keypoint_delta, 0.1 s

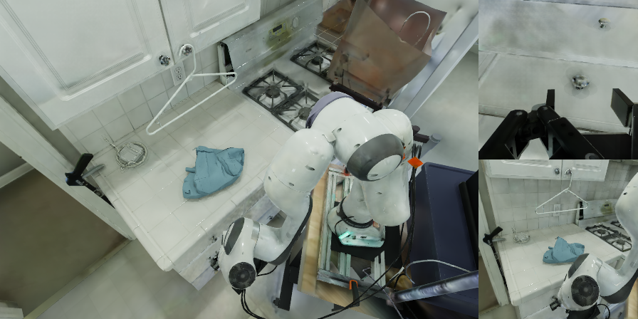R -57 994 254, -20 88 43, -70 18 -69, 61. Camera 955, 0 84 55, 100 0 0

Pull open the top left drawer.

R484517503499498504492498498
